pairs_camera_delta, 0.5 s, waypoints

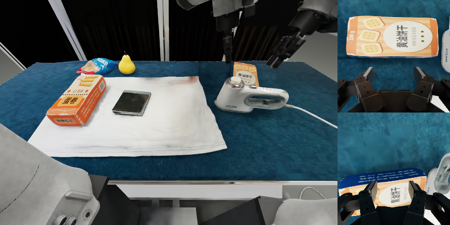R 397 -188 493, -31 75 58, -35 48 -81, 53. L 248 -226 536, 30 76 57, -35 64 -68, 67. Camera 331, 0 -70 -72

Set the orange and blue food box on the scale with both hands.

R: position x=+2 y=+35 z=+37 rotation rx=+0.1 ry=-0.3 rz=-0.4 grip=+1 | L: position x=+7 y=+36 z=+37 rotation rx=+0.1 ry=-0.5 rz=-0.3
